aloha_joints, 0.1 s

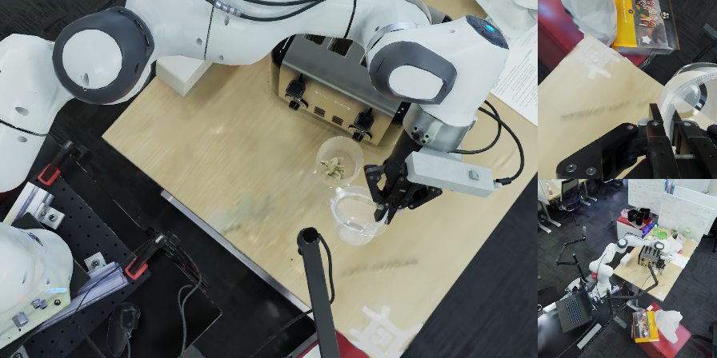R joints 16 74 -75 -74 32 85 -96, 486 -388 245, -62 -20 -76, -57 78 26, 11. Camera 226 -383 1312, 16 15 -98, 70 -71 0
[0.272, 1.298, -1.317, -1.284, 0.565, 1.485, -1.682, 0.12]

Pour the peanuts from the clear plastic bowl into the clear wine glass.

[0.199, 1.275, -1.289, -1.273, 0.653, 1.490, -1.630, 0.12]
